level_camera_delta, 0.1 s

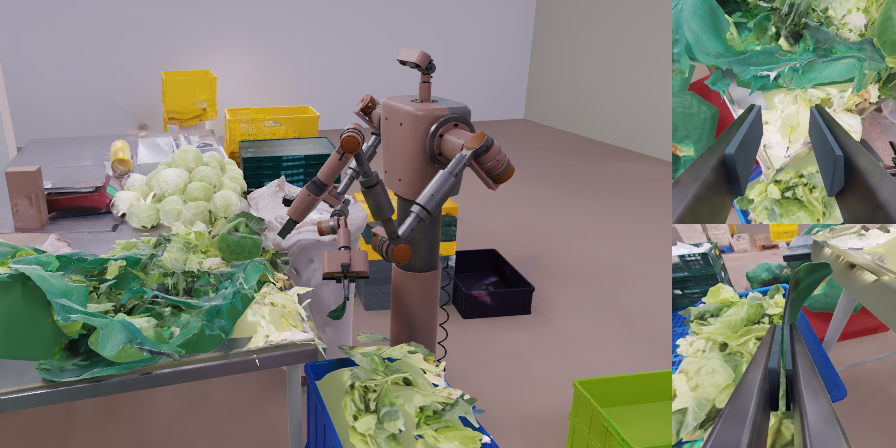R 31 815 1604, 2 47 -88, -100 3 0, 2. L -128 535 1415, -56 81 15, 27 1 96, 31. Camera 825, 0 34 94, 100 0 0

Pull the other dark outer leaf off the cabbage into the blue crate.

R508536496502500501498 L500500500500500500500
